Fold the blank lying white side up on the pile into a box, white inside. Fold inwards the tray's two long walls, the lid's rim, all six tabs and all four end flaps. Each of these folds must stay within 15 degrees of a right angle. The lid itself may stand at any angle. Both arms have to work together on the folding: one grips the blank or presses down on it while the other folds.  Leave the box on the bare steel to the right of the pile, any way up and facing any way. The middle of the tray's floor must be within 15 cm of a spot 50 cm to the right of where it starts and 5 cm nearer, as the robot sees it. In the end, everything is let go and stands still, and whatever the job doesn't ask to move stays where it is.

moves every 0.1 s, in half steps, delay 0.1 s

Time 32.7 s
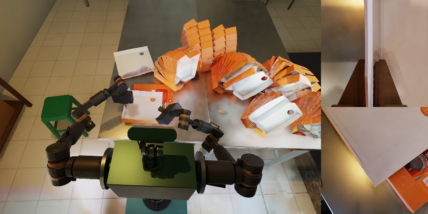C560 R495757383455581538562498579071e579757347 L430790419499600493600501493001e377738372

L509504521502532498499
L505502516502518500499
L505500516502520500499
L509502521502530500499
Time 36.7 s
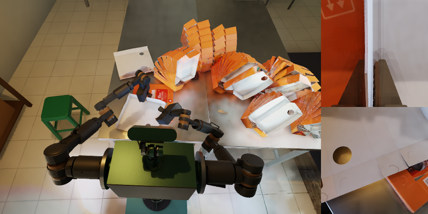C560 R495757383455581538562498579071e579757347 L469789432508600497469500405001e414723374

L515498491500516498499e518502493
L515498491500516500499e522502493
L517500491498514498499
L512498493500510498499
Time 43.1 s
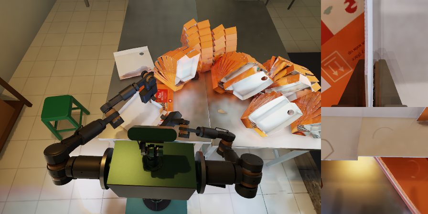C560 R500787384458581541560491579071e598761342 L478787426509599494438501421001e422723371

R508522497e518494503
R495510508
R483504515
R479500515
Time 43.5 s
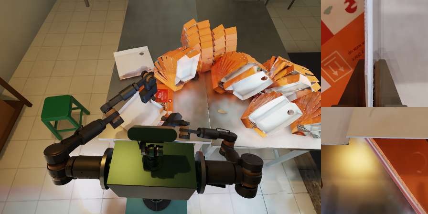C560 R499790386459581541560490579071e600760342 L478787426509599494438501421001e422723371

R485488511
R488478505
R490474505
R492474505
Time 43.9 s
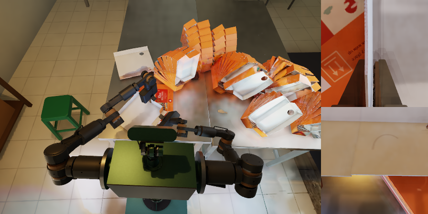C560 R496787387459581541560490579071e596759345 L478787426509599494438501421001e422723371

R486478507
R483480509
R483480511
R487484509
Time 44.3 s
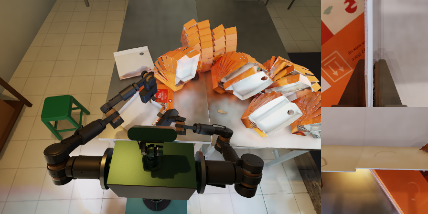C560 R493782389459581541560490580071e593756347 L478787426509599494438500421001e422723371

R485490511
R479494515e474500502
R481494513e474502498
R487496493
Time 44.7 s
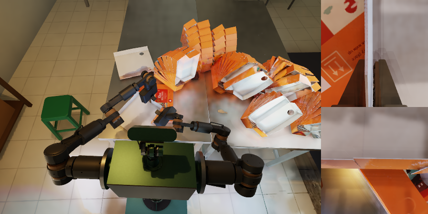C560 R490780392459581541560491579071e589755348 L478787426509599494438501421001e422723371

R494498476
R494500472
R494500472
R494500472
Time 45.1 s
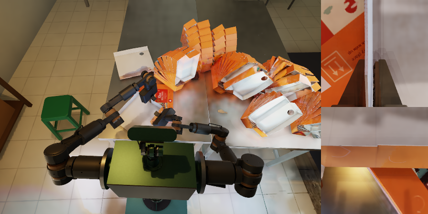C560 R489780387459581541560490579071e587757347 L478787426509599494438501421001e422723371

R494500474
R495498480e487514485
R497502478e487518483
R496506472
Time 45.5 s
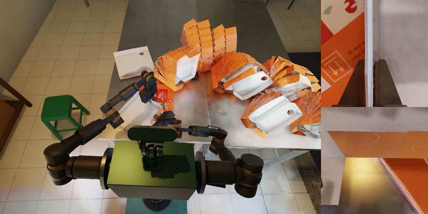C560 R488780382459581541561490579071e585759345 L478787426509599494438501421001e422723371

R496506472
R496506472
R496506474
R496506472
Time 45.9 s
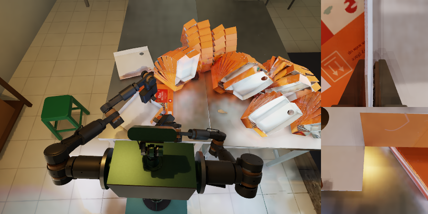C560 R487781376459581541560490579071e584762342 L478787426509599494438501421001e422723371

R496506474
R494508476
R492512476
R492512476
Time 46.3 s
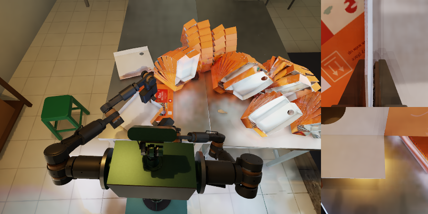C560 R486783371459581541560490579071e583764340 L478787426509599494438501421001e422723371

R490512475
R490514477
R492514476
R492512476
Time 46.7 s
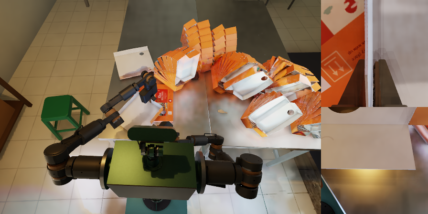C560 R484786366459581541560490579071e582765337 L478787426509599494438501421001e422723371

R493508482
R493510484
R491516483
R489518481
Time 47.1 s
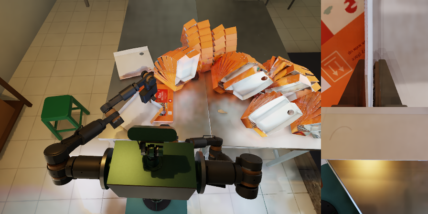C560 R483789362459581541560490579071e581767335 L478787426509599494438500421001e422723371

R489518481
R491518481
R491518481
R493512486
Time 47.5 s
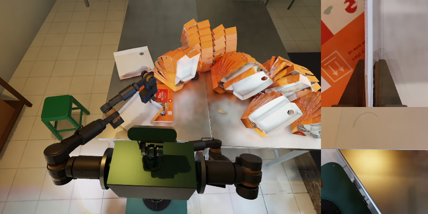C560 R481792358459581541560490579071e579769333 L478787426509599494438501421001e422723371

R488504503
R481502515
R479500515
R485488511
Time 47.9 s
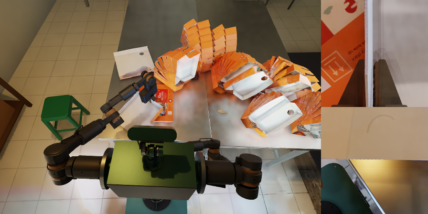C560 R477793359459581541560491579071e577768333 L478787426509599494438501421001e422723371

R488476507
R490474505
R490474503
R488478507
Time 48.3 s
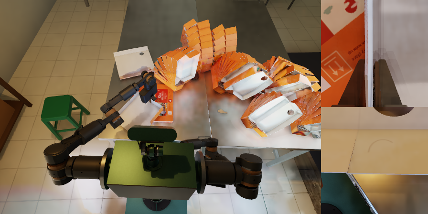C560 R475788360459581541560491579071e573766335 L478787426509599494438500421001e422723371

R483480511
R483482511
R487484509
R485490511
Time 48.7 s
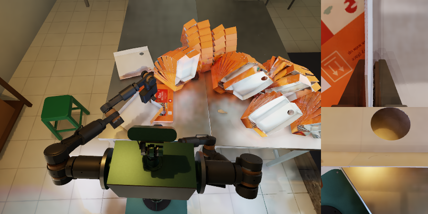C560 R472785362458581541560491579071e569764337 L478787426509599494438501421001e422723371

R481494513
R481494513
R489496509
R498488498
